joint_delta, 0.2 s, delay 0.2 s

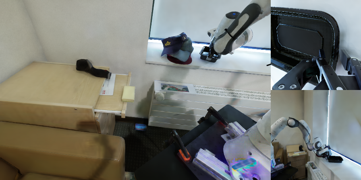R joints -51 45 0 -103 -43 176 -38, 499 -552 73, 25 -41 -88, -38 79 -48, 36. Camera 66 411 477, 62 -45 -64, -55 -83 7

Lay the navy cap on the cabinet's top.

R419348622420585372425508
